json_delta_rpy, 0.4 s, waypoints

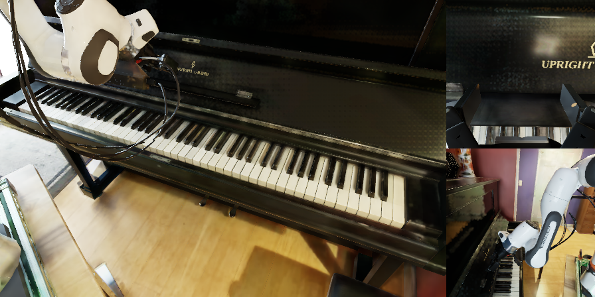R 565 237 81, 57 27 -78, 44 -90 1, 88. Camera 222 -478 500, 43 57 -70, 76 -65 -6

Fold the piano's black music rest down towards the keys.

{"arm": {"position": {"x": -47.2, "y": -24.3, "z": 47.1}, "rotation": {"roll": 0.1, "pitch": 0.6, "yaw": -0.4}}}
